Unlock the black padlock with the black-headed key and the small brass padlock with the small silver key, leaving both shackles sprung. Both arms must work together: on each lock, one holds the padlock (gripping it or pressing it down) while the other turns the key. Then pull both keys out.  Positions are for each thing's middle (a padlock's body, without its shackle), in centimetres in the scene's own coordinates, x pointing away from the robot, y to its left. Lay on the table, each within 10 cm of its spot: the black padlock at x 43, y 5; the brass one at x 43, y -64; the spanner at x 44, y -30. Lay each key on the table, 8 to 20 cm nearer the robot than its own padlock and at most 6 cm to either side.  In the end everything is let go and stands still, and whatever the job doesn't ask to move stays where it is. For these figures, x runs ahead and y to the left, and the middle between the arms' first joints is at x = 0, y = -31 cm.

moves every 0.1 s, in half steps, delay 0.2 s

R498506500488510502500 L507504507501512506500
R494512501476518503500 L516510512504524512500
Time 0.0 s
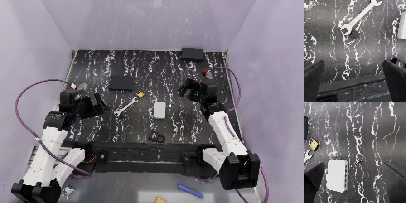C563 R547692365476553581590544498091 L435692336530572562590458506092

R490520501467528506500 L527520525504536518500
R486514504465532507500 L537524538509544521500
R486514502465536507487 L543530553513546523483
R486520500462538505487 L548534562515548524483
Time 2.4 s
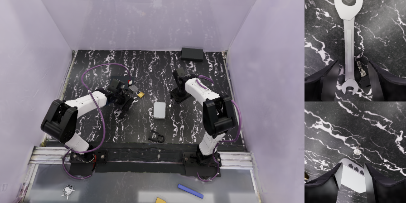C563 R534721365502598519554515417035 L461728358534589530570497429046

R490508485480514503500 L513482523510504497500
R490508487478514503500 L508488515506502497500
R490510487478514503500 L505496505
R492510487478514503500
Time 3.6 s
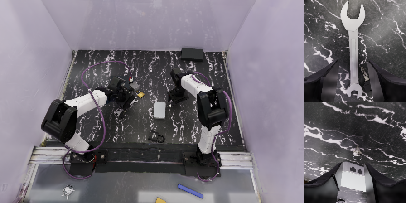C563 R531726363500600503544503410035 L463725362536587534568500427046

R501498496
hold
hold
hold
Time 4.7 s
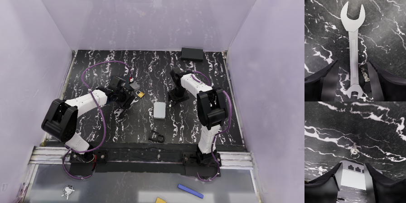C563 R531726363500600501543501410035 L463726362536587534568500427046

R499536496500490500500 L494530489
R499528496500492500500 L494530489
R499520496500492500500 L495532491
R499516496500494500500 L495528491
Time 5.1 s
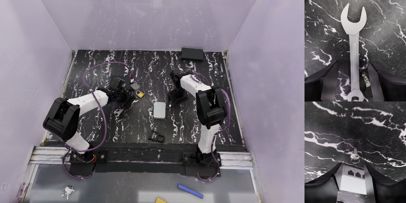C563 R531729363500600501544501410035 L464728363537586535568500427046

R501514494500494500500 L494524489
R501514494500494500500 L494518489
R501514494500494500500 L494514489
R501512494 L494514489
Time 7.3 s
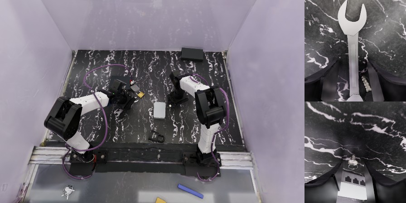C563 R531732362501600500547500412035 L463732362537586535568500427046

R499514506 L497504494
R499514504 L497504494
R500514502 L497504494
R500514502 L497504494
R500514502 L497504494
R500514502 L497504494
R500514502 L497504494
R500514502502500500466 L497504494498500502460
R500514502502500500466 L497504494498500502460
R500514502502502500477 L496504497498500502466
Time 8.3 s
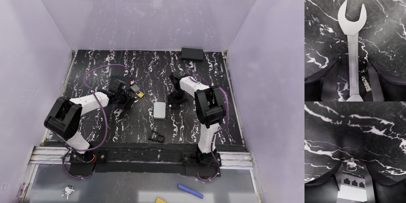C563 R531733361501600500547500412029 L464732362537586535568500427041

R499514506502502500487 L494500497498500502487
R499512506502502500487 L496500497498500502487
R499512506502502500487 L496500497498500502487
R499514506 L496500497
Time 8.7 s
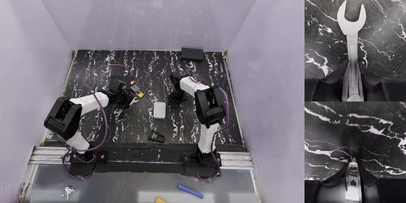C563 R531733361501600499547499412014 L464732362538586534568499427014

R499514506 L496500497
R499512506 L496500497
R499512506 L498500496
R499514506 L496500497
R499512506 L498500496
R499512506 L496500497
R499514506 L498500496
R499512506 L496500497
R499512506 L498500496
R499512506 L498500496
R499514506 L498500496
R499514506
R499512506
R499512506
R499508506 L498494498
R499502506 L498488500
R499486506 L502472504500496502490
R499470506 L507458509502492500490
R507450489504504499490 L524438529504480499490
R515432476504506499490 L541420549509468495490
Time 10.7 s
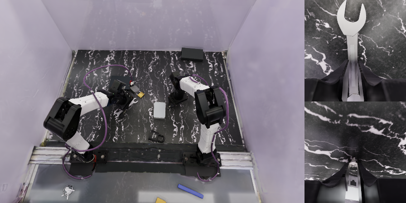C563 R531733361501600499547499412014 L462732360536588531568498427014

R528426452506508499490 L562406573513462492490
R539428430506510499490 L576404591519458489490
R546440421504512499490 L575416593517458490490
R547460441502514498490 L576432591515458490490
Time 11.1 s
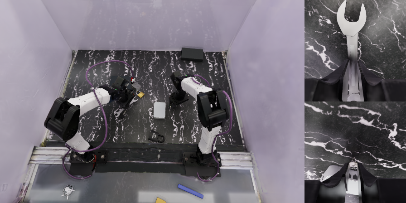C563 R533728357500600500547500412014 L465724361529590531575499434014

R544474466502516498490 L578440591515458490490
R546484484504520498490 L583440596515458490490
R535494518504518498490 L588452600517458488490
R519496550506516497490 L590462599517458488490
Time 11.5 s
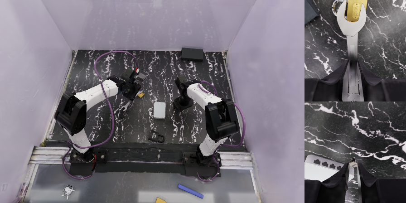C563 R537724347500600500544500410014 L474718370522591536584501446014

R504500580508514499490 L587472598517458488490
R507504582510514499490 L587488596517456488490
R515504571512514498490 L587498594519456488490
R523500555512512498490 L585504592519456488490
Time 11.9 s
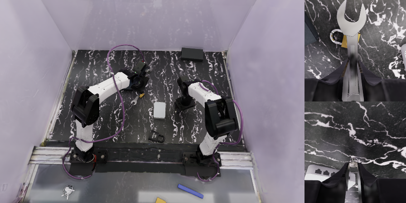C563 R539727350501600497540497408014 L485717380515591538591502460014

R529494551512510498490 L580512588521456487490
R532496546510508499490 L573514583521458487490
R532496542510506499490 L564512574521460487490
R527494537510504499490 L553500566521466487490
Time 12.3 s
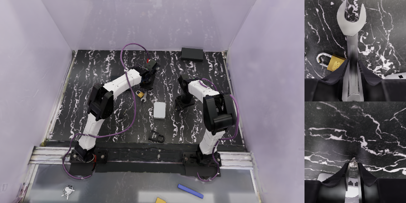C563 R541730354501600498536498407014 L495723388507591541597504475014

R529490535510502497490 L546496559521470487490
R530492532510500497490 L539492551521472487490
R532494530508500497490 L537490550521474487490
R530492530508500497490 L536488548521478487490
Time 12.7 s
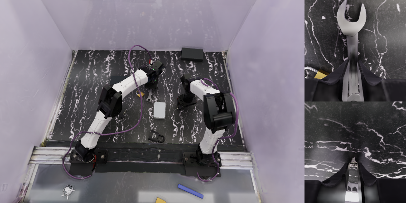C563 R543731357500600499534499406014 L499729392501591541599505488014

R530492528508500497490 L532486544521484487490
R530492528508500497490 L529486541521488487490
R530492528508502497490 L525490537519490488490
R532494528508502497490 L525494537519492488490
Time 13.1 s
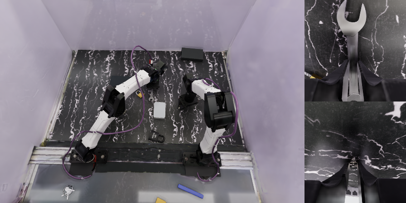C563 R546733358500600499534499406014 L501731394498591542600505494014

R528494527508502497490 L525496537519492488490
R526492527508502497490 L525496537519494488490
R523494525507502495490 L525494535519494488490
R521492523505502495490 L524492533517494488490
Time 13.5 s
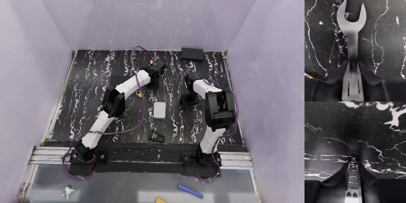C563 R548733358500600499534499406014 L501731394497590543600505495014

R521492521505502495490 L524490531517494488490
R521492521505502495490 L524488529515494488490
R521492523507502495490 L524488529515494488490
R519492522507502495490 L524488529515494488490
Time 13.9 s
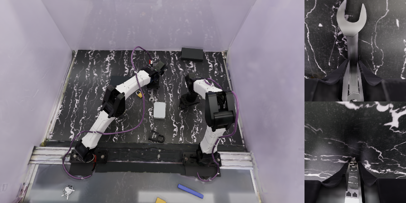C563 R548733359499600499535500406014 L501732395497590544600505496014

R514494518505502495490 L522490527515496490490
R506494511 L517490522511498493490
R499494506 L512492517509500495490
R496496501 L508492513508500497490
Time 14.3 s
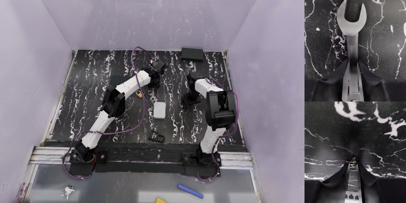C563 R551733361502600501533501406014 L502731397499588547600502498014

R496496499 L503494506
R494496499 L500494502
R494496499 L498494500
R496496499 L498494500
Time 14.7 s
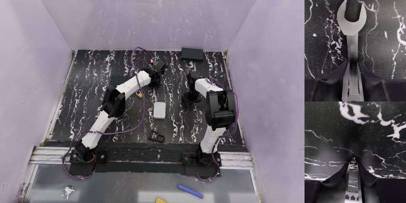C563 R551733362502600502533501406014 L504731399501587550600500499014

R496496499 L498494500
R496496499 L498494500
R496496499 L498494500
R496496499 L498494498
R496496499 L498496498
R498496498 L498496498
R498498498 L498496500
L498496500
L498496500
L498496500
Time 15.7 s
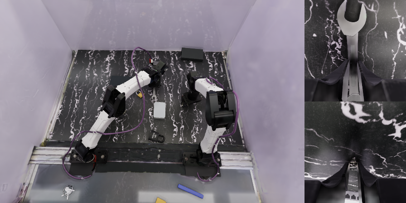C563 R551733362502600502533502406014 L504731399501587550600500499014

L498496498
L498496500
R500498498500500500521 L498496500500500500528
R500498498500500500521 L498496500498500500528
R500498498500500500519 L500496498498500500525
L502496498
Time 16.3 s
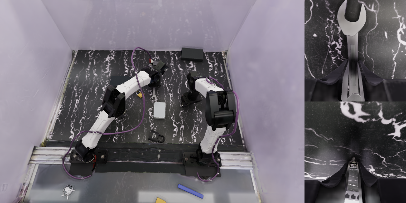C563 R551733362502600502533501406023 L504731399500587550600500499027

L504496498
L504496499
L504498499
R500494500 L504500498
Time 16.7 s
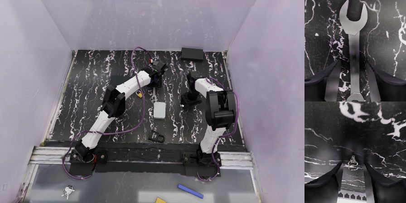C563 R551733362502600502533501406033 L503730399500587550600501499041

R502488500 L501500494
R502476500 L499486494498496500500
R500464500 L497476492500490500500
R498442502 L482474484504474501500
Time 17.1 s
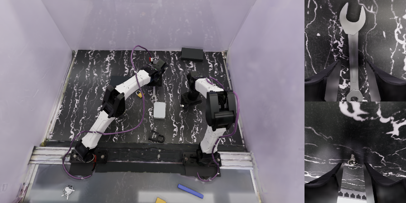C563 R551732361502600502533501406033 L504728399500586551600500499041

R500426500 L471474476507460505500
R501418496 L455474466509448507507
R501420492 L446466459513442506507
R500448486 L436468454515438504511
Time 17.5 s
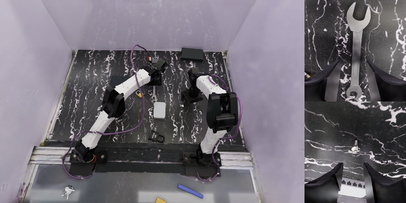C563 R551723363501600504533503406033 L502725398495586552600501508042

R502476484494500499500 L428472457517436504507
R502498486492500499500 L428482459519436506511
R501504490494500499500 L430494461517440506507
R501504494 L444502469513452506505
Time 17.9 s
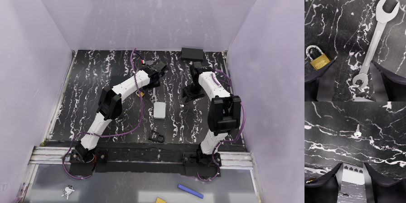C563 R551714363501600504533504406033 L494721391479583552594502533054

R500504498 L449508468511458507500
R502506500 L454506474513460506500
R500504502 L456508471511462509500
R500504502 L460504475509468509500
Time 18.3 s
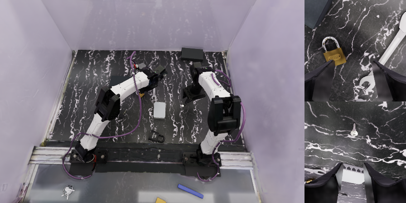C563 R551714361502600503533502406033 L488721387467580551585501553060

R500504500 L465504478509472509500
R500504502 L465508480507474509500
R500504502 L465514480505474509500
R500504502 L467518478506474511500
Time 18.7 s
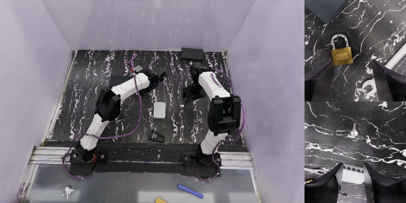C563 R551714361502600503533502406033 L485721385460577549576499565060

R500504502 L467522478504474512500
R502504502 L471522482502480512500
R500504502 L478522487500486512500
L481524490500492512500
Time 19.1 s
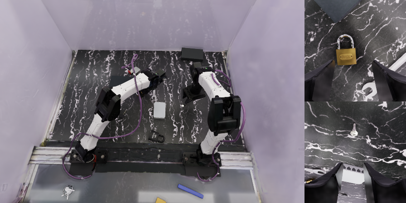C563 R551714361502600503533502406033 L483721383455576547569496573060

L483524494500496512500
L485528494498496512500
L485528492498498512500
L485528492496498513500
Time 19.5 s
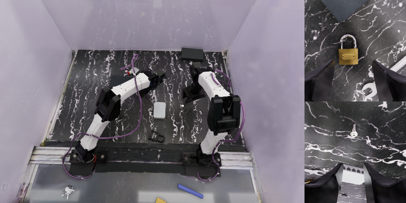C563 R551715362502600502533501406033 L482720383454576546566495575060

L489522493497500510500
L491512493497500506500
L493504495
L496502497
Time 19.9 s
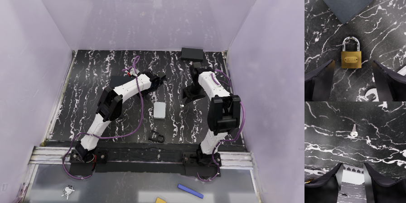C563 R551715362502600502533501406033 L481723383450574545565498576060

L496502497
hold
hold
L502496502
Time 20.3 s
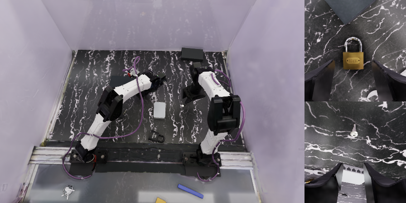C563 R551715362502600502533501406033 L480724382449573544565500576060

L502494504
L502494502
L502494504
L504494501
L504494501
L504504501
L502514502
L504514501
L504522501
L504522501
L502528502
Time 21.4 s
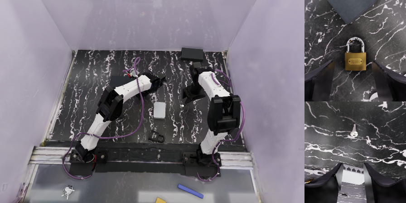C563 R551715362502600502533501406033 L479725381448573544565501576060

L502528502
L504528501
L504528501
L504528501
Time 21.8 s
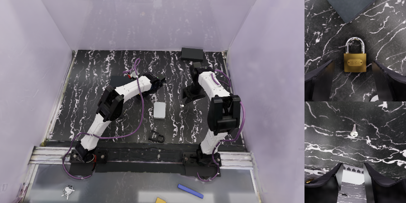C563 R551715362502600502533501406033 L480727382448573544565500576060

L504522501
L504518501
L502518500
L502518500
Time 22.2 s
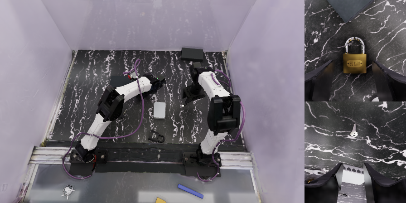C563 R551715362502600502533501406033 L480729382449573545565500576060

L500518498
L500516498
L500516498
L500510500
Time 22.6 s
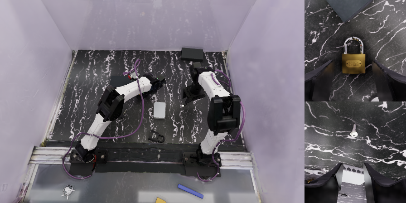C563 R551715362502600502533501406033 L480729382449573545565499576060

L500506500
hold
hold
hold
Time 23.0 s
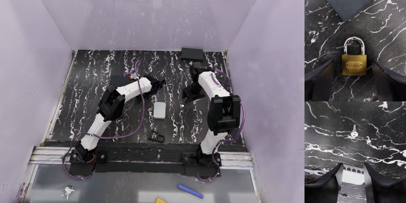C563 R551715362502600502533502406033 L480731382449573544565500576060

L502500500500500500460
L502500498500500500460
L502500498500500500460
L500500498500500500466
L500500498500500500465
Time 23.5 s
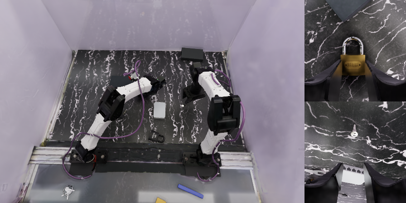C563 R551715362502600502533502406033 L480731382449573545565499576036

L500500498500500500465
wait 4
R500500498500484500500 L500494498
R500500498500468500500 L500490498
R500500500500454500500 L498476496
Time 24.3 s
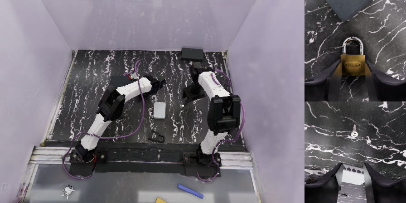C563 R551715362502600502534502406033 L480731382449573545565499576036

R500500500500446498500 L495464495498498500490
R498500500498442498500 L484444482
R498498496498440498500 L472422471500496500490
R495498495498442498500 L465402462502494498490
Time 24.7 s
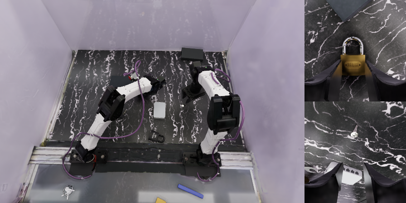C563 R551714362502600503549502413033 L480731381448573544565500576036

R494498489496446499500 L460384453505494495490
R494498489494452499500 L464378456507496493490
R494498489494454499500 L462382455507496493490
R494498487494456499500 L460390453505496493490
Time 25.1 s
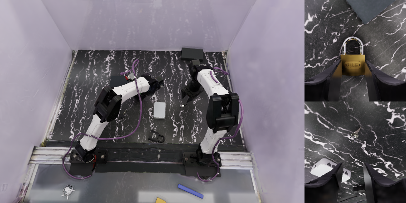C563 R551714363501600505569503427033 L474724376446573541564504577036

R494496485494456499500 L455402449503496496490
R494496485494456499500 L453402446503496496490
R494496487494456499500 L452400444505496495490
R494496487494458499500 L453400446505496495490
